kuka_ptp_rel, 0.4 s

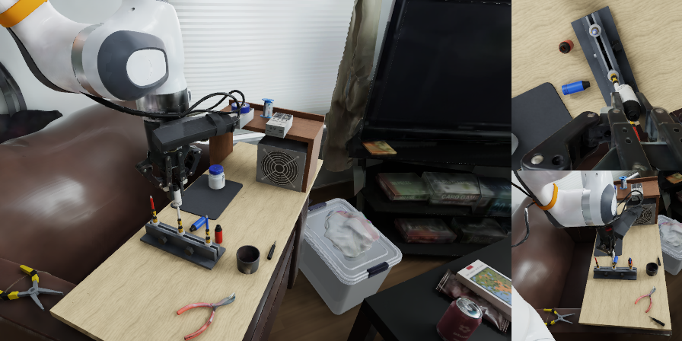R joints -44 6 35 -146 -7 150 -68, 449 -72 386, -1 -2 -100, -90 44 0, 20. Camera 45 -392 744, 81 29 -52, 36 -93 4

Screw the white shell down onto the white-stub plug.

PTP_REL {A1 -0.42, A2 0.34, A3 0.28, A4 0.33, A5 0.13, A6 -0.41, A7 0.03}
GRIP(0.3)
